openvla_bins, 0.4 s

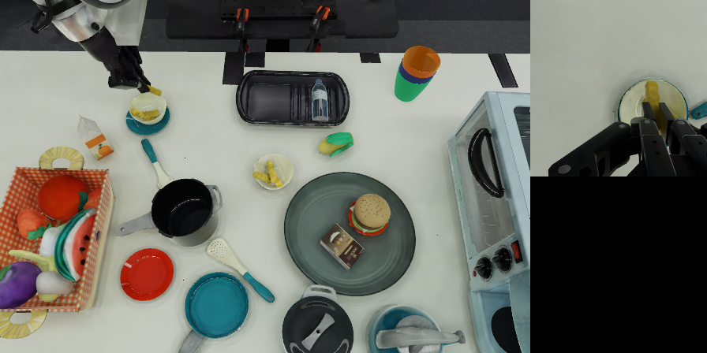R -256 -192 827, 30 44 85, 0 89 -46, 11. Camera 749, 0 -45 -89

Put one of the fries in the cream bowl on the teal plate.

128 128 128 128 128 128 0
